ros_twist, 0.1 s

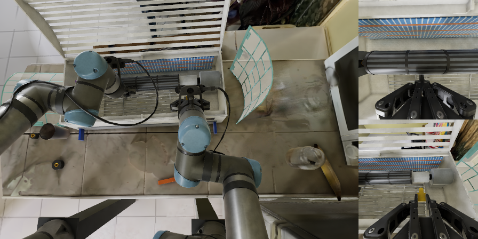R 524 -222 134, 57 2 -82, 4 -100 0, 25. L 558 39 84, 8 1 -100, 4 -100 0, 0. Camera 295 -217 852, 21 4 -98, 0 -100 -5

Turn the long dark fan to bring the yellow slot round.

right_twist: {linear: {x: 0.000, y: 0.000, z: 0.000}, angular: {x: 0.00, y: 0.00, z: 0.00}}
right_gripper: {position: 0.000}
left_twist: {linear: {x: 0.032, y: 0.004, z: -0.030}, angular: {x: 0.00, y: 0.00, z: 0.00}}
left_gripper: {position: 0.000}
